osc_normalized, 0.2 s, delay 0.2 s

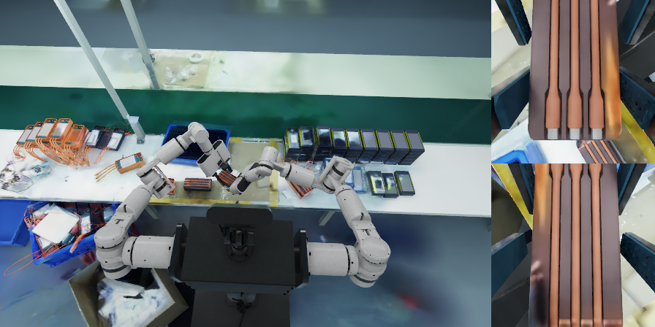R 413 55 165, 27 42 -87, 85 -53 0, 84. L 440 93 160, -27 -40 -87, -84 55 1, 67. Camera -181 -25 1349, 51 2 -86, 4 -100 0

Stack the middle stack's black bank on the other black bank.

[-0.042, -0.043, 0.118, 0.000, 0.000, 0.000, -1.00, 0.012, 0.003, -0.003, 0.003, -0.006, 0.006, 0.43]
